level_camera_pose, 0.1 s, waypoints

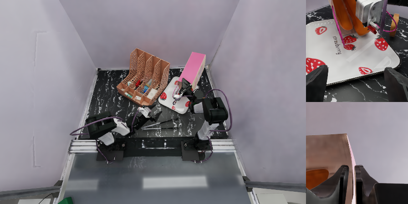R 221 742 628, -60 -10 79, -18 -95 -26, 5. L 24 769 403, 73 -21 65, 66 1 -75, 61. Camera 951, 0 86 51, 100 1 0
R555686407440490579482405474005 L506692351573479565566501425061

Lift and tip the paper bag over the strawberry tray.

R555683408443486581482406471000 L506692351573479565567501426062
